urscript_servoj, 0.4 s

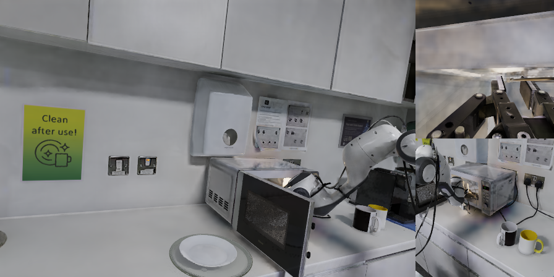R joints -3 31 16 -104 -116 142 128, 780 81 56, 83 -35 -43, 38 92 -2, 25. Camera -121 975 474, 86 -50 -10, -49 -87 11
servoj([-0.0561, 0.5454, 0.2807, -1.8152, -2.0286, 2.4801, 2.2414])
rq_move(182)

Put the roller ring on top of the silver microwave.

servoj([-0.0540, 0.5838, 0.2799, -1.7784, -2.0516, 2.4793, 2.2644])
rq_move(187)
